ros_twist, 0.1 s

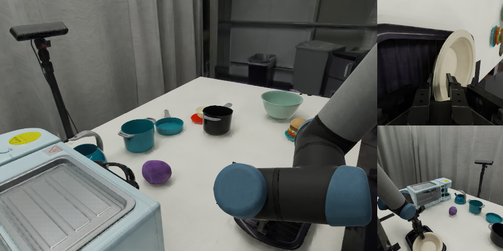R 390 5 45, -11 -73 -68, -9 -67 74, 20. Camera 334 492 491, 45 -76 -46, -87 -50 -3

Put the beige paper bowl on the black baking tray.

twist: {linear: {x: 0.012, y: 0.073, z: 0.068}, angular: {x: 0.00, y: 0.00, z: 0.00}}
gripper: {position: 0.024}
